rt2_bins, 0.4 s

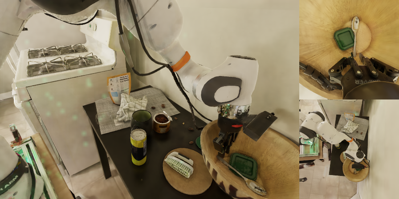R 582 -372 69, -3 -16 -99, -99 14 1, 30. Camera 131 -425 522, 60 60 -54, 72 -70 2

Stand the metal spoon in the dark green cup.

0 128 126 117 128 128 128 168
